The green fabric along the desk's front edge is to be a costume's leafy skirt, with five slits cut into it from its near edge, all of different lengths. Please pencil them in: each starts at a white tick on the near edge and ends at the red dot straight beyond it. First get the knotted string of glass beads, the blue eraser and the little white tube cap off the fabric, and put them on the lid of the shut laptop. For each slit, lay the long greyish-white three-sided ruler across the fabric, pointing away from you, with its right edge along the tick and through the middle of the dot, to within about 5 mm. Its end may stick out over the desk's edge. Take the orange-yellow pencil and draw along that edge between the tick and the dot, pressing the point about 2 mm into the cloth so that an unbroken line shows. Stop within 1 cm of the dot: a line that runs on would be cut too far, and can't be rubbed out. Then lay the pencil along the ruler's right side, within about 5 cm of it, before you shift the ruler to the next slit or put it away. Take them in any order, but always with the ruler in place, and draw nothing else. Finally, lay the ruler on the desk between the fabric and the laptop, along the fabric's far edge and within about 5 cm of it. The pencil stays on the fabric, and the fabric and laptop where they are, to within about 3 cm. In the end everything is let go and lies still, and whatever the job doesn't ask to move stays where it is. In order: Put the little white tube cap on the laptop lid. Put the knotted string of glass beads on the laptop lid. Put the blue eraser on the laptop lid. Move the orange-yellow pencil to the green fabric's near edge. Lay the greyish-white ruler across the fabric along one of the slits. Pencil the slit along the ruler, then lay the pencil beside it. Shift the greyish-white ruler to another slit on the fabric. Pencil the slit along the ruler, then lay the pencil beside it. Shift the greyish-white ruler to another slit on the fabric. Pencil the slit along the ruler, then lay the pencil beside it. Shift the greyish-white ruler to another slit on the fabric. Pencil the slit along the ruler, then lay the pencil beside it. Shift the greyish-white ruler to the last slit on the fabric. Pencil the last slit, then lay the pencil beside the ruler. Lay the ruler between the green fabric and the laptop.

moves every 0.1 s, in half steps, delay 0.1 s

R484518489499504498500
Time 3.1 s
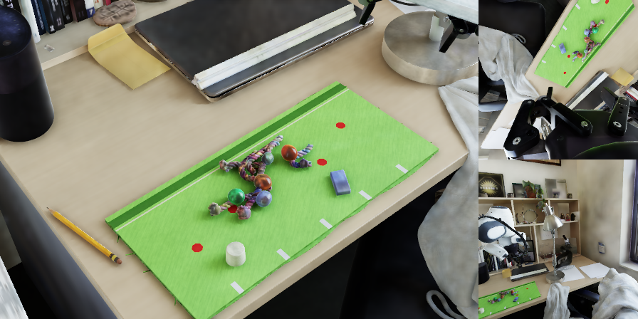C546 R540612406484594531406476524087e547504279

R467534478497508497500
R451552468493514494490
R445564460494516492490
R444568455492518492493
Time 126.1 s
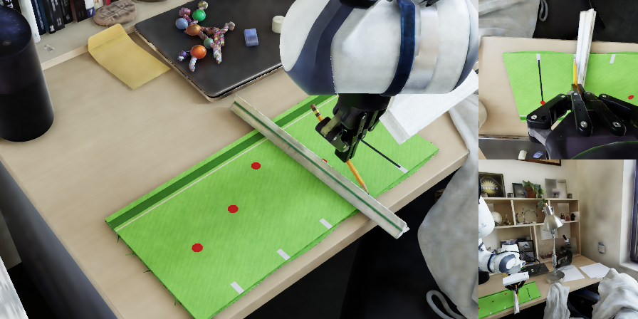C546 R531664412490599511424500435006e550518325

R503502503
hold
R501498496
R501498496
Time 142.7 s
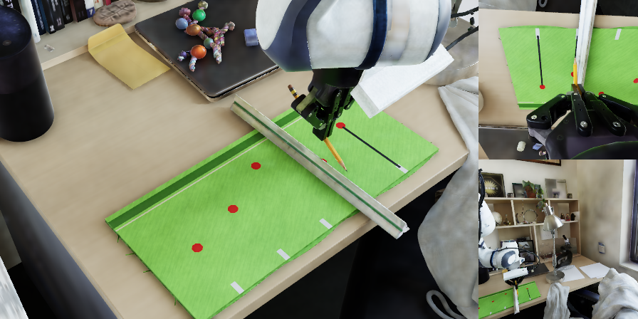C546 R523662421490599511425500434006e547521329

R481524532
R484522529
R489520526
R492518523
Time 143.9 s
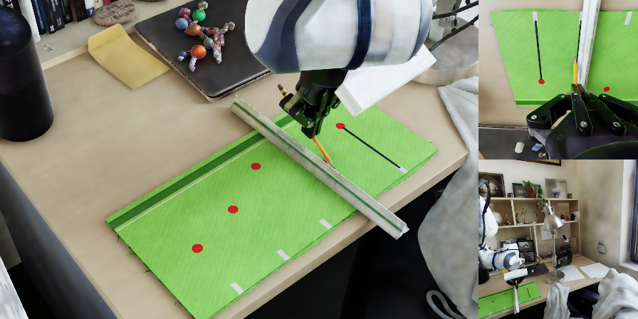C546 R520666425491599511424500435006e545525334

hold
R501498496
R501498496
R501498496
R501498496
R501498496
R501498496
R501498496
R501498496
R501498496
R501498496
R501498496
R501498496
R501498496
R501498496
R501498496
R501498496
R501498496
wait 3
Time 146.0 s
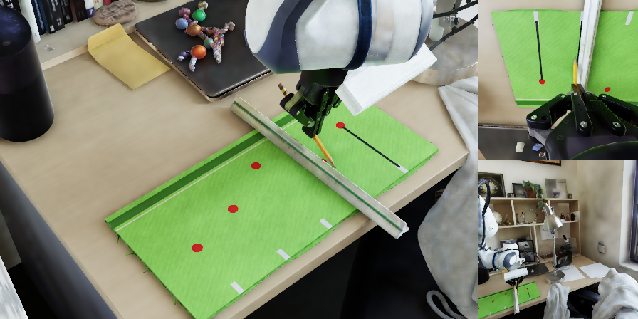C546 R521665425491599511424500435006e545525334

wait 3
R497502503
R496506507
R495508511
R492510514
R489512518
R488516522
R485516525
R482516528
R479516530
R479516531
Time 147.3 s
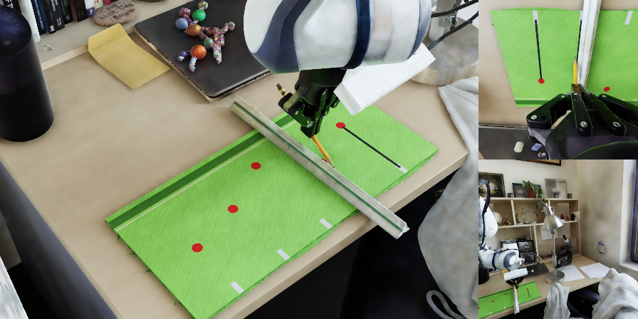C546 R520665425491599511424500435006e545525334

R479516531
R481516532
R486506529
R491496525
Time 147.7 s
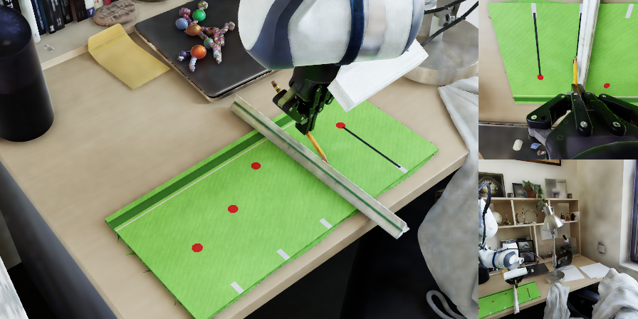C546 R518665427491599511424500434006e544525334

R496488522
R497480518
R498482516
R496486513
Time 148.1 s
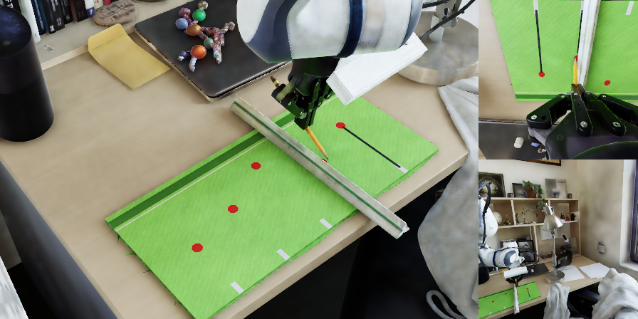C546 R518663428491599511425500434006e544525334

R497492512
R497498512
R497500512
R497500512
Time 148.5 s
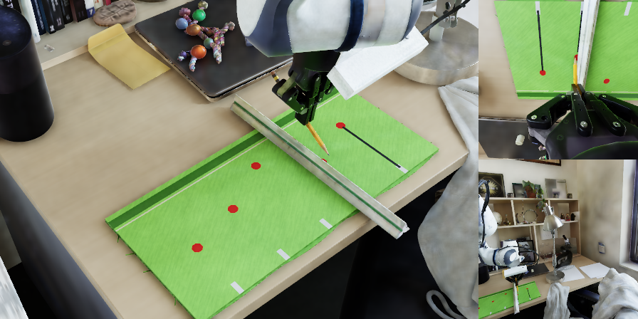C546 R518662428491599511425500434006e544525333

R497502512
R495502509
R496504507
R496506505
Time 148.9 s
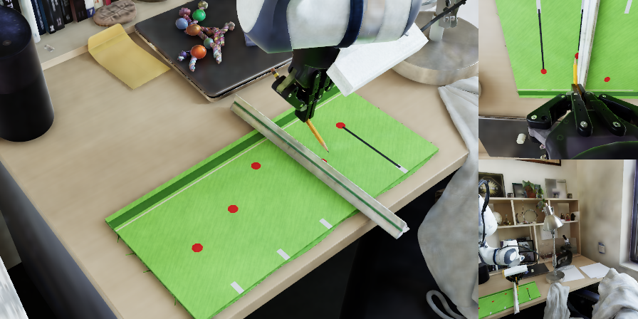C546 R518661429491599511424500435006e544525334

R497508503
R498508501
R498506501
hold
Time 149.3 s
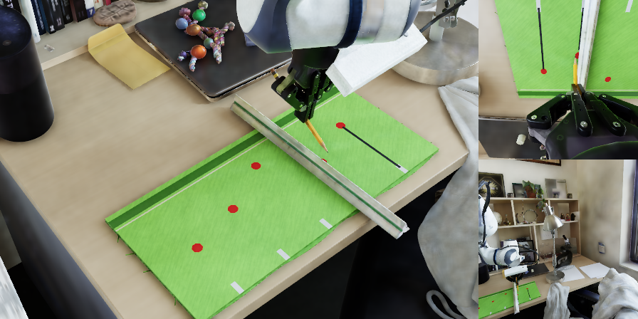C546 R518662429491599511424500435006e544525334

hold
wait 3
R507504491
R511508484
R515512477
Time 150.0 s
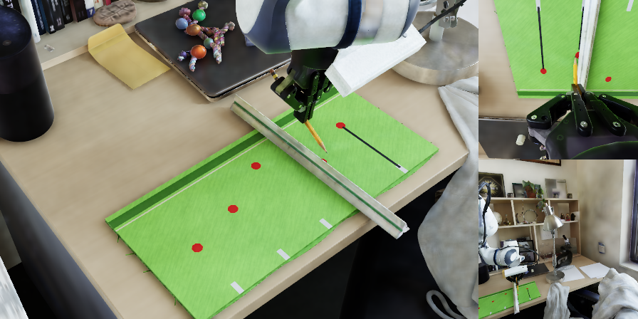C546 R518663430491599511424500435006e544526334

R516516471
R510518478
R504516487
R500514494
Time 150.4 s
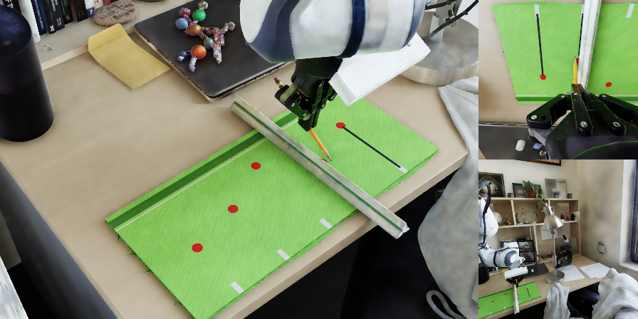C546 R519665428491599510424500435006e544526335

R496512499
R494510500
R493508502
R491506504
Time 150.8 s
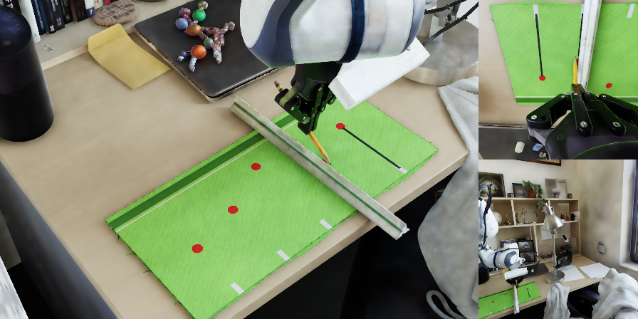C546 R519666427491599510424500435006e544526335

R490506506
R490506507
R492506508
R492506508
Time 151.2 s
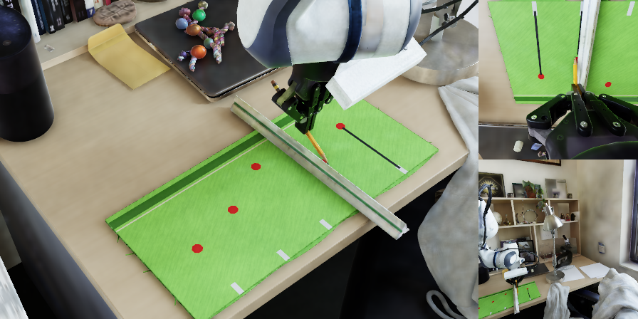C546 R518666428491599510424500435006e544526335

R492506508
R492506508
R492508508
R496508507
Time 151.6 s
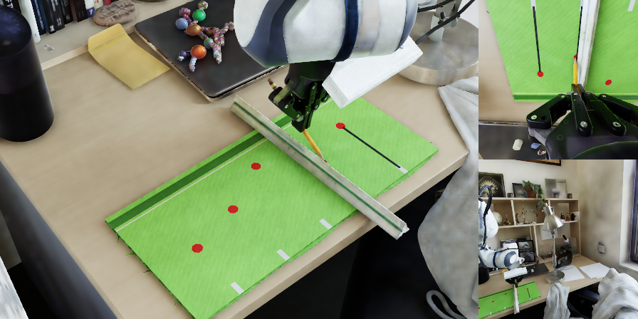C546 R517666429491599511424500435006e544527336

R496506505
R499506504
R499506502
R499506502
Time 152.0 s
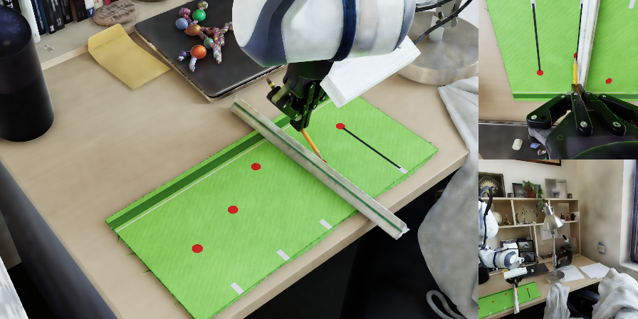C546 R516666429491599511424500435006e543527336

R499506502
R499504502
R499504502
hold
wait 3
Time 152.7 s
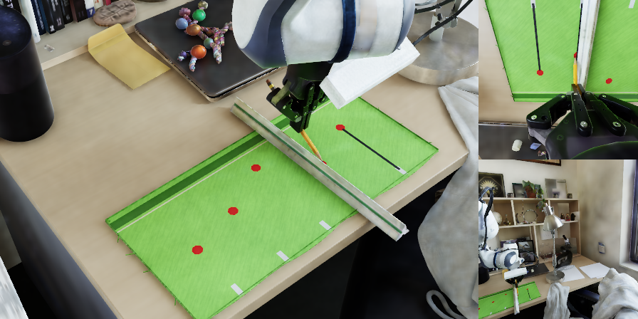C546 R516667429491599511424500435006e543527336

hold
R504488499
R507476498
R523470492490500493494
R542464485480500484494
R557474472468500474494
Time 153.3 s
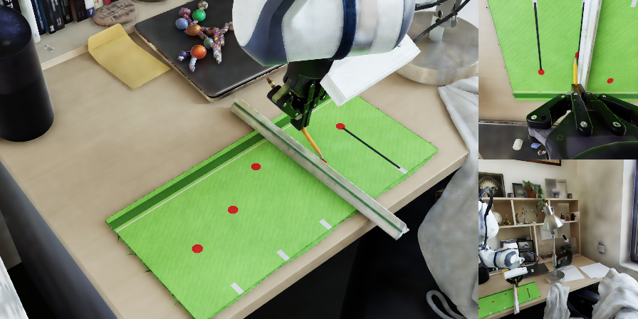C546 R518666429493599508424500435006e543528336

R563484466463500469494
R561496459461500468494
R556508462463502469494
R541510472471502477494
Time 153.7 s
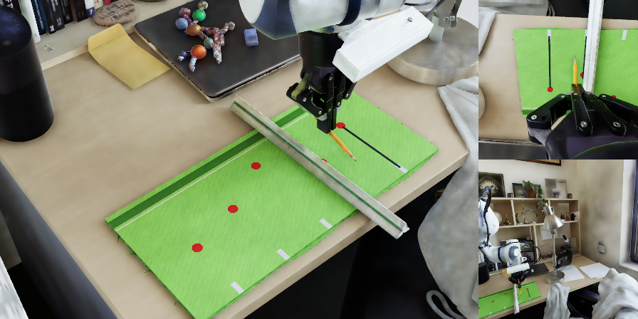C546 R527664425507599492424500435006e541528337

R533516480474500480494
R528518481476500483494
R526516482476500483494
R521514485480500484494
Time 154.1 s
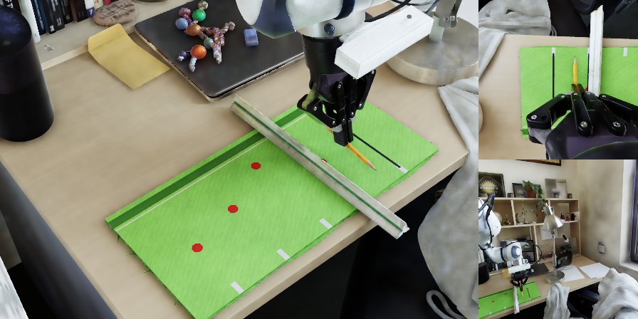C546 R533668421518596480424501435006e539532340

R513506489484500489494
R506506493488502492494
R504506493491502495494
R502506492491502495494
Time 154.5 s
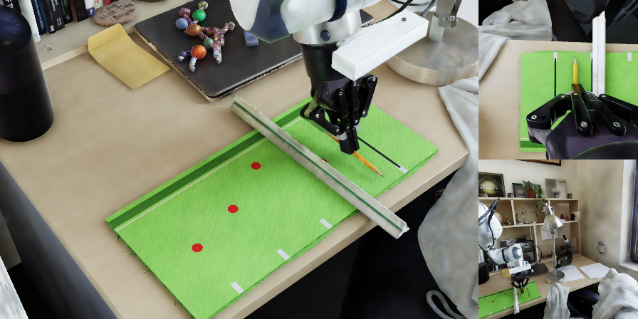C546 R534671421523594474424501435006e537536344

R502508492491500495494
R500508492490500497494
R500502492492500498494
R500498492494500498494
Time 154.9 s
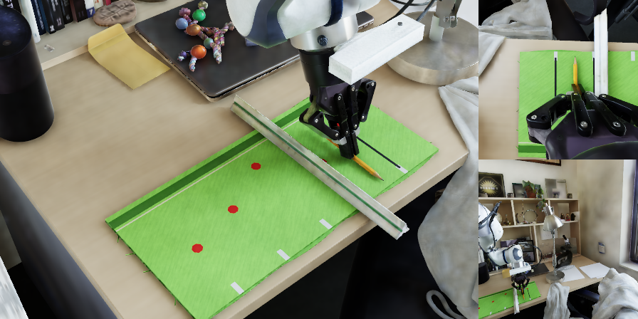C546 R535673421525593473424501435006e537538345

R500494492
R500494492
R500494492
R500494492
R500494492
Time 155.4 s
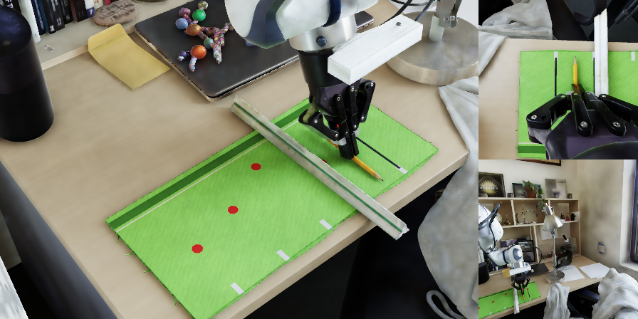C546 R535673421525593472424501435006e537539345

R500496492
R499498496
hold
hold
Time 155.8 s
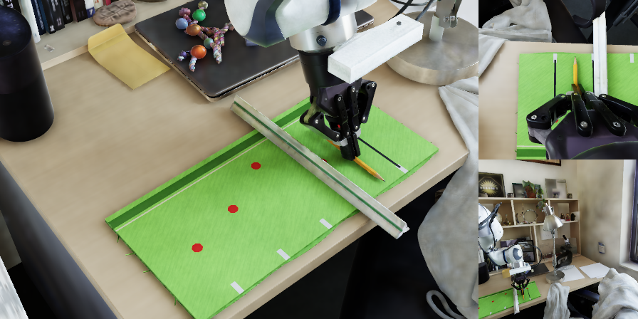C546 R535673420526592471424501435006e537539345

hold
hold
R498500499499500502514
R498500499499500502514
R498500499499500502513
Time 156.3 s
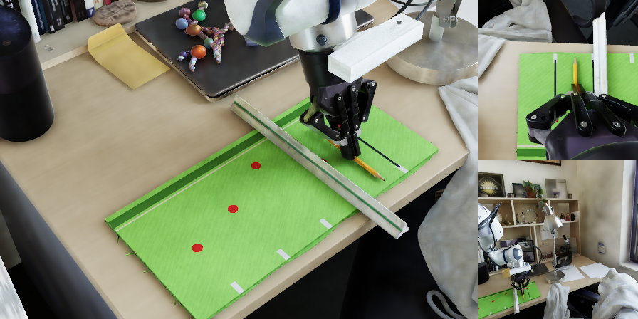C546 R535672420526592471424501435012e537539345

hold
R492470498508500508500
R487438496516500517500
R463434492528500526505
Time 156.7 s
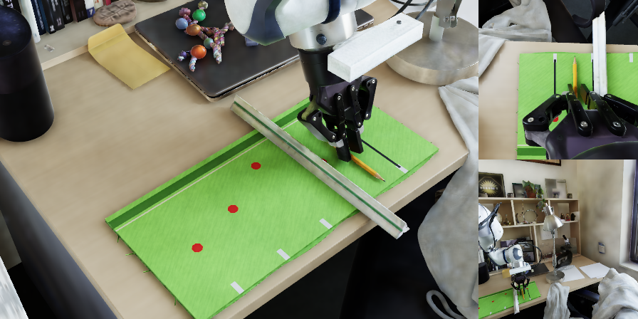C546 R534672421525593472424500435020e537538345

R448440477535500532505
R459458468528498525500
R460480458527498524505
R461496460525498522505
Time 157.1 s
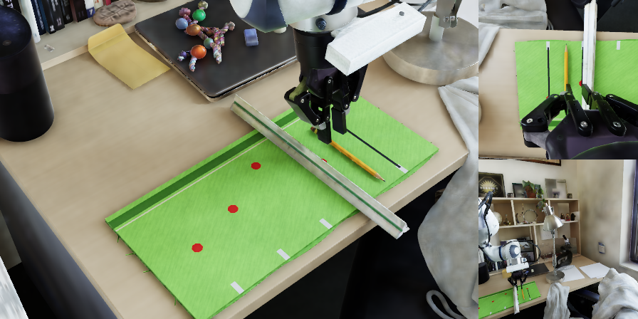C546 R527665422513598485424500435026e539530338

R462504465525498522500
R474500468520498518500
R487502473515498513500
R497504481510500509500
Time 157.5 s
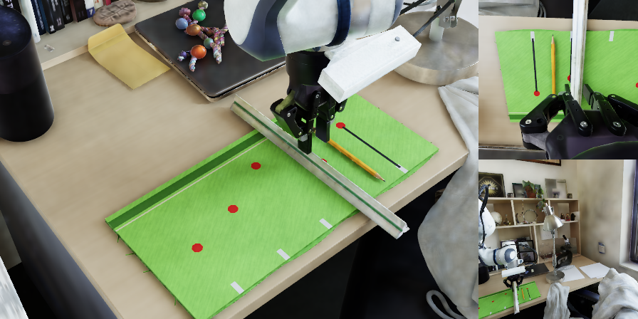C546 R521667419504600495424500435030e540526335

R502506484509500507500
R504508487507498506500
R503510488507498506500
R501514490507498506500
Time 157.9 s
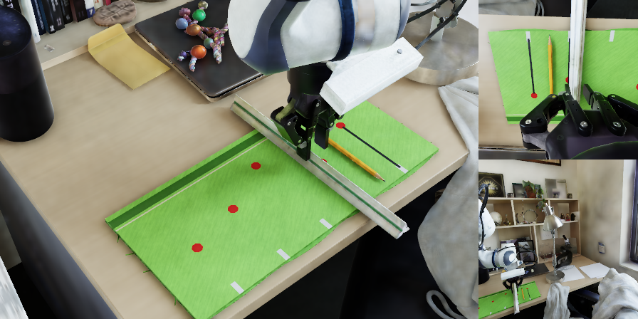C546 R521669418502600497424500436030e541526334

R500514492507498506500
R500512494505498504500
R500506494505498504500
R499502496505498504500
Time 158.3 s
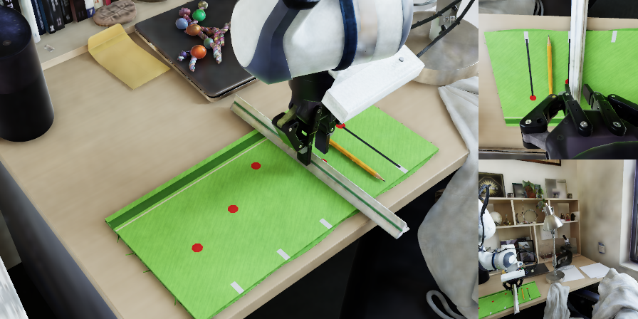C546 R521670418501600498424500436030e541526335

R499500496505498504500
R500500494
R502500492
R502498494
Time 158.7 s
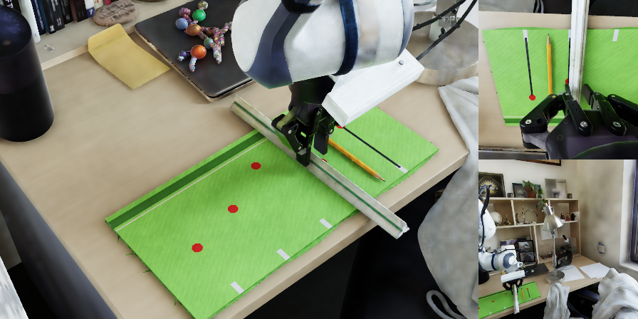C546 R521671418500600500424500435030e541526335

R501494496
R501492498
R501492498
R501494498
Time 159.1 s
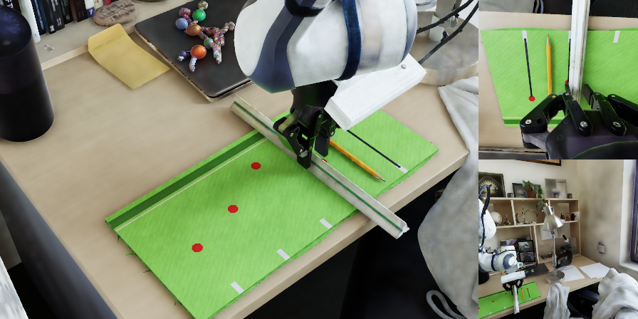C546 R521671418499600501424500435030e542526335

R501496498
hold
hold
hold
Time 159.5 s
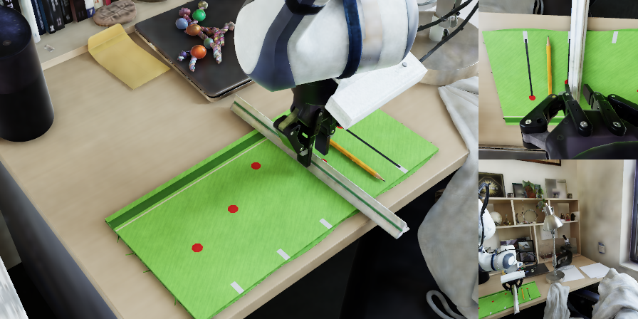C546 R521670417499600501424500435030e542526334

hold
R500502500498500499470
R500502500498500499470
R500502500498500499474
R500502500498500499484
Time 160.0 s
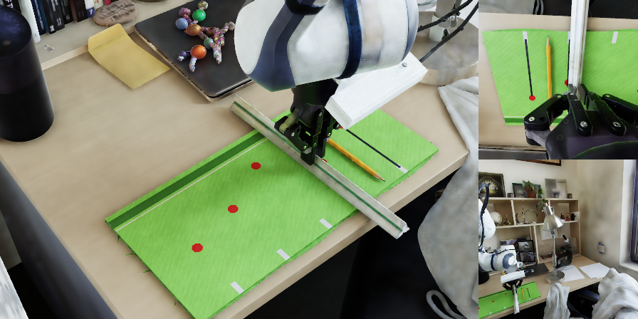C546 R521670417499600501424500435011e542526334

R500500500498500499494
hold
R490476491
R480450484
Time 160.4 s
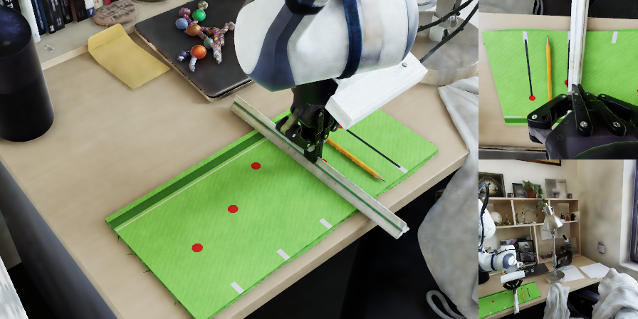C546 R521670417499600500424500435004e542525334

R459454468
R448466456
R446484448
R452496447
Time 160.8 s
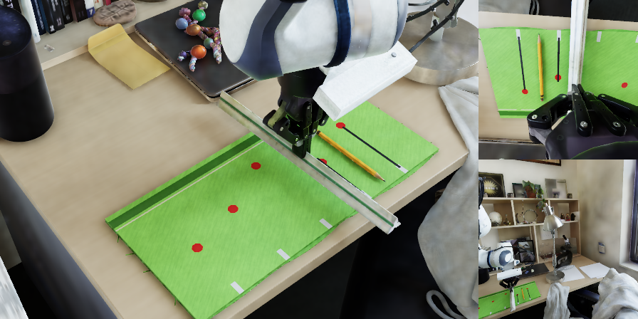C546 R514665413499600499426498433004e540522330

R469498462502506499497
R478504475504506499497
R483508485506506500497
R484512489506506500497
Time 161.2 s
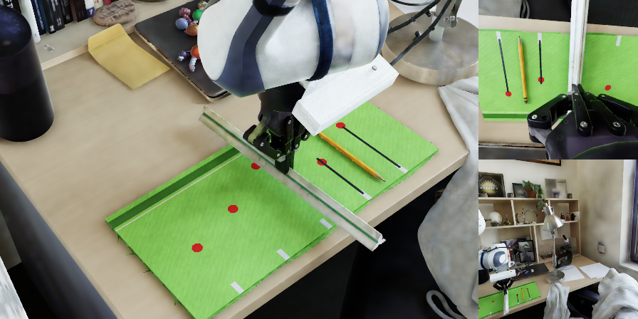C546 R510666407499600498426498433004e538521328

R484512491506506500497
R483514493506506500497
R485514496506506500497
R484516498506506500497
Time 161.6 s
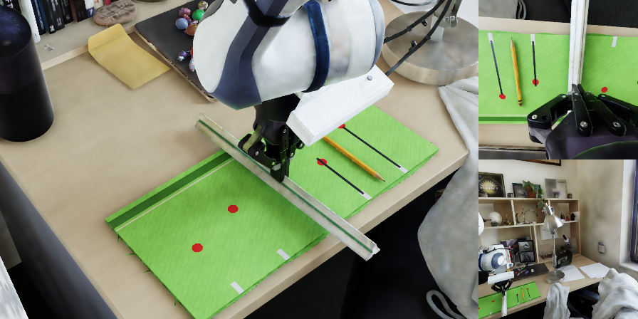C546 R508668405499600498426498433004e538521328

R486516498506506500497
R489514503506504500497
R490512506504504499497
R494510507505504497497
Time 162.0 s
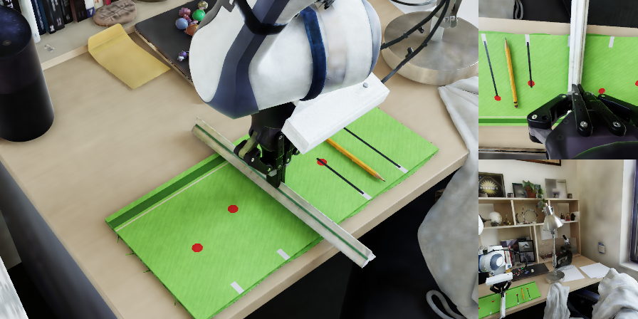C546 R507669404499600498425498434004e537521328

R493508509505504497497
R493508509505504497497
R495508509505504497497
R497508510505504497497
R502506509
